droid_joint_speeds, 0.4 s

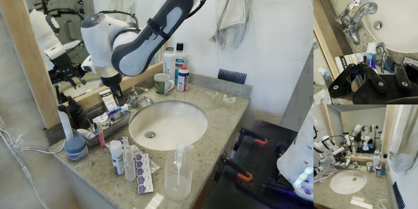R joints 11 32 10 -103 -39 134 -22, 656 161 132, 21 -32 -92, -88 34 -32, 54. Camera 110 572 500, 55 -67 -51, -77 -64 0

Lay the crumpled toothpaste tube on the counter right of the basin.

[0.00, 0.15, -0.07, 0.06, -0.05, 0.11, 0.01, 0.39]
